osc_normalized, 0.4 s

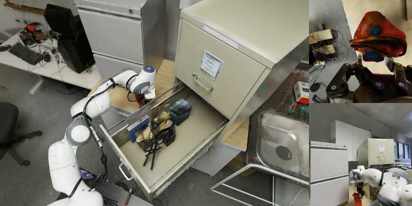R 728 9 84, 0 5 -100, 98 -19 -1, 56. Camera 98 -350 1105, 52 25 -81, 43 -90 -1

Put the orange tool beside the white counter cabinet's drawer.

[-0.005, 0.000, -0.002, 0.004, 0.002, -0.001, 0.59]
